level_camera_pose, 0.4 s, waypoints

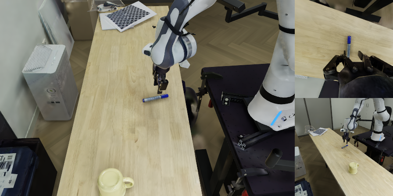R 46 798 849, -10 100 -3, 28 0 -96, 55. Camera 877, 0 71 70, 100 0 0
R512699462490600497528500404055

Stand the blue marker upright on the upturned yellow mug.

R510716463493600497530499405042
